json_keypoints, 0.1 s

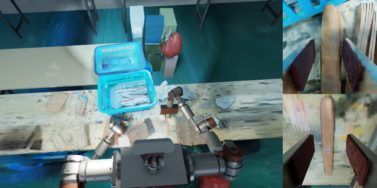R 450 -205 56, -20 -1 -98, 1 -100 1, 36. L 470 201 31, 51 -17 -85, -32 -95 0, 30. Camera -82 42 1402, 51 -1 -86, -6 -100 -2
{"right": {"points": [474.4, -203.7, 173.9, 450.0, -176.8, 56.2, 450.4, -232.9, 56.6]}, "left": {"points": [409.7, 221.8, 132.0, 462.2, 177.3, 30.7, 478.3, 224.4, 30.6]}}

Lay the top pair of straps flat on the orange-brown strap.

{"right": {"points": [474.3, -203.5, 174.0, 449.9, -176.6, 56.2, 450.4, -232.8, 56.7]}, "left": {"points": [409.7, 221.8, 132.0, 463.2, 180.2, 30.6, 477.3, 221.5, 30.6]}}
